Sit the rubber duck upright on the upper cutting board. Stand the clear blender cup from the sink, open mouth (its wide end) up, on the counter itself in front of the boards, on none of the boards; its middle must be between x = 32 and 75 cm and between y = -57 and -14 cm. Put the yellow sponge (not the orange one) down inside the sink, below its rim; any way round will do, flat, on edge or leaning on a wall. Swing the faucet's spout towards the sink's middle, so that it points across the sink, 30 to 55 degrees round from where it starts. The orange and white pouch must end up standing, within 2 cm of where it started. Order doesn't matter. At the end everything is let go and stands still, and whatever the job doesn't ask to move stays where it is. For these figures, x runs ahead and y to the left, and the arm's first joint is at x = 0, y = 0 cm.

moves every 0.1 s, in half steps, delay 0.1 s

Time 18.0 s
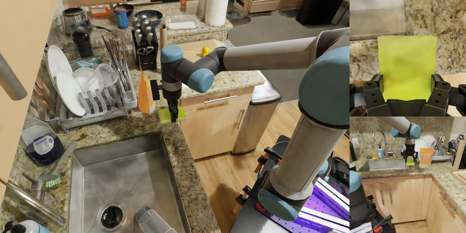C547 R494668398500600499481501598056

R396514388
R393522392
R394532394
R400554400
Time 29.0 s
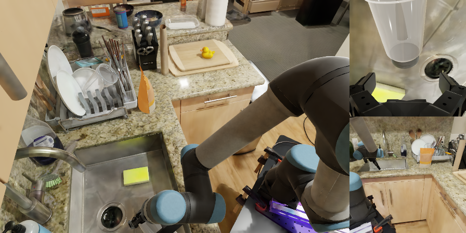C547 R477699312470591529425497433085

R509526495507490496500
R507514496503494496500
R505504497
R504502498
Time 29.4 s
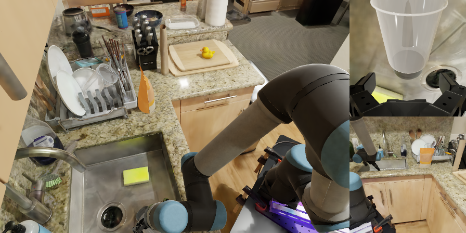C547 R478702312471591530428500430085

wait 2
R496522502
R491542505500502500500
R489560506
R490558507
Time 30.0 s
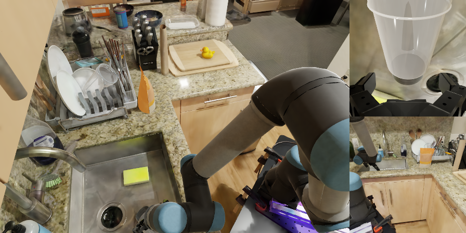C547 R477708312471591530428500431085

R494558506
R494556506
R495550503
R495544503
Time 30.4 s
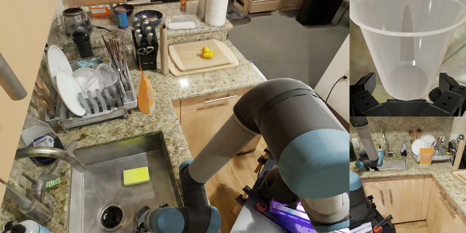C547 R476718313471591530428500431085

R496524502500500500460
R496510502500500500460
R498498501500500500460
R498498501501500502460
